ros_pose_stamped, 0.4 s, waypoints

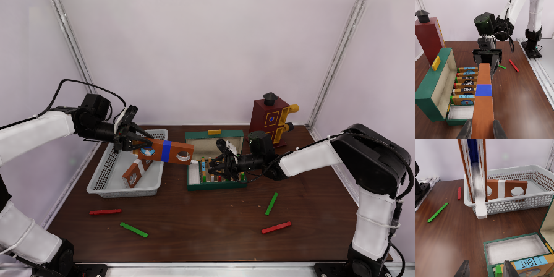R 299 -7 136, 7 96 -26, 99 -9 -6, 31. L 296 193 263, 2 -96 -29, -100 -2 -1, 21. Camera -176 10 659, 77 0 -63, 0 -100 0
right_pose: {position: {x: 0.2990, y: -0.0075, z: 0.1365}, orientation: {x: -0.597, y: -0.523, z: -0.433, w: 0.428}}
right_gripper: {position: 0.0307}
left_pose: {position: {x: 0.2964, y: 0.1929, z: 0.2634}, orientation: {x: 0.570, y: -0.565, z: 0.430, w: 0.413}}
left_gripper: {position: 0.0209}

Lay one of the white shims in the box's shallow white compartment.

right_pose: {position: {x: 0.2958, y: 0.0075, z: 0.1651}, orientation: {x: -0.546, y: -0.542, z: -0.450, w: 0.453}}
left_pose: {position: {x: 0.2957, y: 0.1929, z: 0.2647}, orientation: {x: 0.566, y: -0.564, z: 0.432, w: 0.418}}
left_gripper: {position: 0.0000}
